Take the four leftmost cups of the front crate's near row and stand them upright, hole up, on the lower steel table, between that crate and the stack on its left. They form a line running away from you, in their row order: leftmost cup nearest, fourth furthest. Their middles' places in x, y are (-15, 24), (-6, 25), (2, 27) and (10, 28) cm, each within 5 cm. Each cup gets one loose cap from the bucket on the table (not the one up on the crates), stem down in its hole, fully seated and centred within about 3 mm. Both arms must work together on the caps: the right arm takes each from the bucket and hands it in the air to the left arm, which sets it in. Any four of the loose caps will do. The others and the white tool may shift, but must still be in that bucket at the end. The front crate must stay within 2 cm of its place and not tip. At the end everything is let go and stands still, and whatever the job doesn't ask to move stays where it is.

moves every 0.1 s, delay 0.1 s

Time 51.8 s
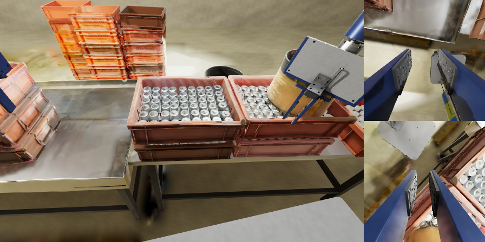C546 R570578332475596489429489570016e644527304 L384573335500600501598499520036e380553294 E489546

B520501498
B520501498
B519501499
B519501499
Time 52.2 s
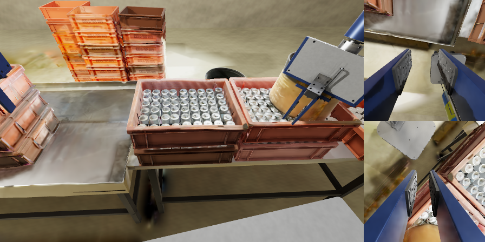C545 R570581331475596489429489570016e645531304 L384577334500600501598499520036e380557294 E489546

B519501499
B519501499
B519501499
B519501499
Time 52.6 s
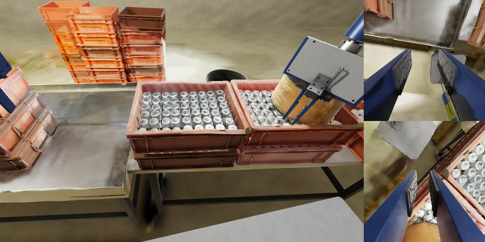C546 R571581331475596489429489570016e646531303 L385577334500600501598499520036e381556293 E489546

B519500499
B519500498
B519500499
B519501499
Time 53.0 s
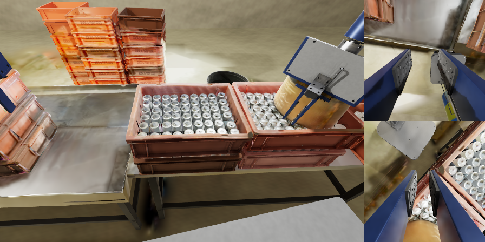C545 R569574330475596489429489570016e644524302 L384570334500600501598499520036e379550293 E489546

B519500499
B519500499
B519500498
B519500499
